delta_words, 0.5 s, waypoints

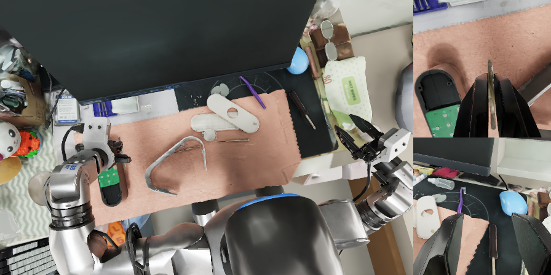R 325 553 79, -57 25 78, 81 3 58, 41. L -229 611 34, 9 93 35, 100 -8 -2, 5. Camera 743, 0 100 8, 100 0 0

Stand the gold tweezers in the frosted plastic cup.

R right 0 close 1 L left 70 up 30 away 30 tipaway 21 ccw 13 close 5
